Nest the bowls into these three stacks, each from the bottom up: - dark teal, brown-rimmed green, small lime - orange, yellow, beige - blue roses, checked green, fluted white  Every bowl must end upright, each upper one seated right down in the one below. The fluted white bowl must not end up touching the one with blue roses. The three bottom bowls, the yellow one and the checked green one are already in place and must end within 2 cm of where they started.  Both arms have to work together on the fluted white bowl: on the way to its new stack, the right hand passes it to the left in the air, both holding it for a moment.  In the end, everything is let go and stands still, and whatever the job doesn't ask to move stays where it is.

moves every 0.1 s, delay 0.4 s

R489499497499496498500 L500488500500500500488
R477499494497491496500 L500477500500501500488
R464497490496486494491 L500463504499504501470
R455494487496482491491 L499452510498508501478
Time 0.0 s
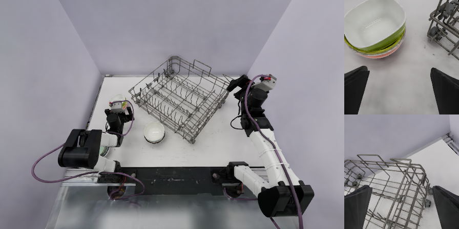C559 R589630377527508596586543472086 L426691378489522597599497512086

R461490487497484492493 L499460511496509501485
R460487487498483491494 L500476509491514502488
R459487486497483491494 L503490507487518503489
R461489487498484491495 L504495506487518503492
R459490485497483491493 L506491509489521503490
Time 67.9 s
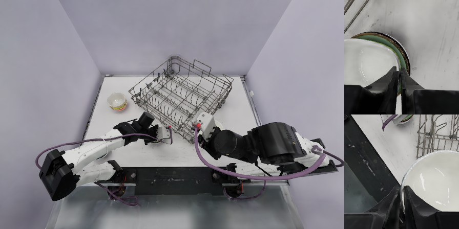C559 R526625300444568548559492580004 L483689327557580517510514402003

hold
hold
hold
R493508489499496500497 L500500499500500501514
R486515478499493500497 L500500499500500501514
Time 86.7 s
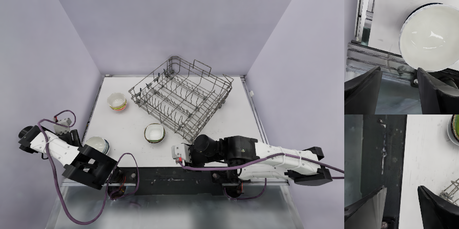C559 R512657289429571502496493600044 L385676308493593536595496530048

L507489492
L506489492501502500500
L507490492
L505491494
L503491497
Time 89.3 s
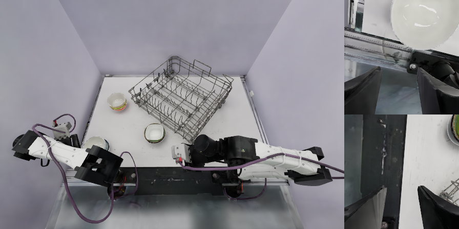C559 R512657289429571502496493600044 L390672302495593536596495527048

done
